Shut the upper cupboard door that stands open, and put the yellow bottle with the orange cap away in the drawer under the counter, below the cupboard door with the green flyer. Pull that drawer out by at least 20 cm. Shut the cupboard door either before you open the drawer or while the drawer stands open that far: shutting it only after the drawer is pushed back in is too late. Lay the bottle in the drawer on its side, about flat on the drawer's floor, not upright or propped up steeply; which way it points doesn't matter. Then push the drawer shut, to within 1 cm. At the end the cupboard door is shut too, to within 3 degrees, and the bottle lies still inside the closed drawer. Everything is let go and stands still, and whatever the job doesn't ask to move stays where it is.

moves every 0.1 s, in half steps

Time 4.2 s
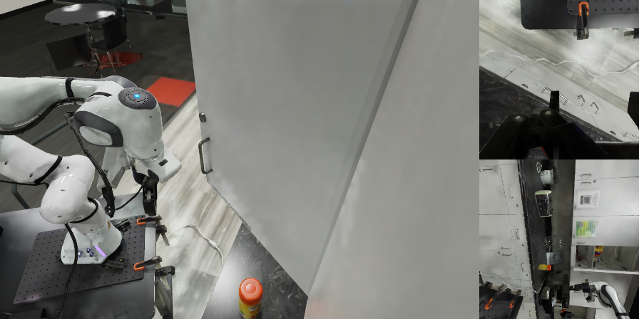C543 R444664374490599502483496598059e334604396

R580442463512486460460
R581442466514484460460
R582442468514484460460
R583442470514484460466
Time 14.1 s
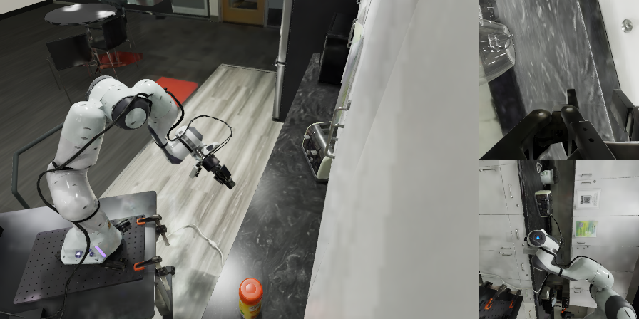C543 R497749467569548445470587538036e411623442

R515582557473488507500
R514582555473488507500
R514582555473490507500
R519584551474490506500
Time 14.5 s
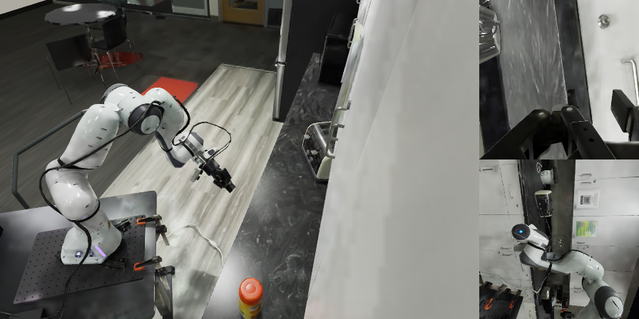C543 R496760473569545444464589528036e416633450

R522586547476490506500
R529590540480492504500
R535590531481494501500
R543590521485494500500
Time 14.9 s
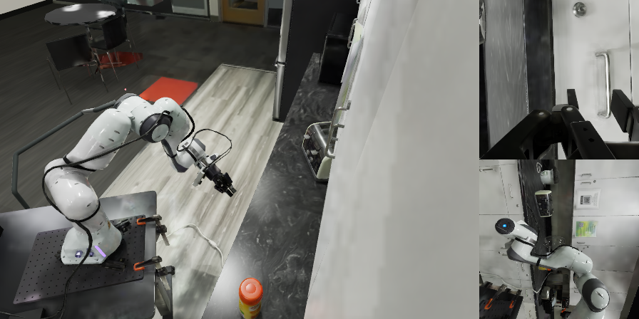C543 R497776479570543443460590519036e420647457

R551590513487496499500
R557586502490496498500
R565582495493498499500
R568568487495498498500
